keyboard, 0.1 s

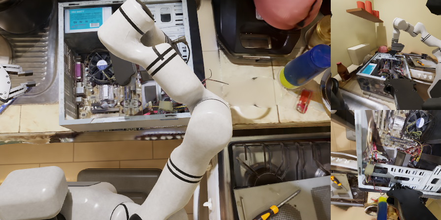R 51 748 258, 34 93 11, -26 -2 97, 6. L -314 654 190, 86 44 28, 31 0 -95, 23. Camera 928, 1 98 18, 100 -1 0

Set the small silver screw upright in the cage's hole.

R> f1 w1 e4 x6
